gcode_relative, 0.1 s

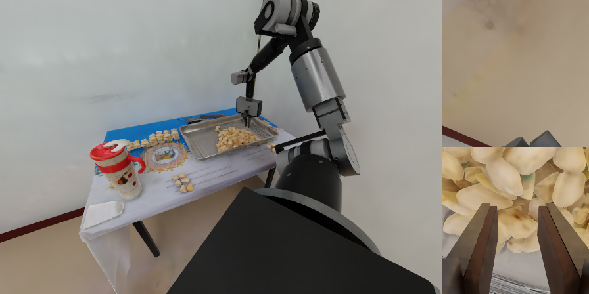R 451 -834 116, -1 -7 -100, 100 -3 -1, 18. L 415 539 304, -2 -1 -100, -100 0 2, 74. Base. Head -55 36. Camera 105 -46 556, 46 -67 -59, -82 -57 0

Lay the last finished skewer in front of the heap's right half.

T1 G91 G1 X31.4 Y2.2 Z-3.8 A0.1 B0.5 C4.2 S17.8
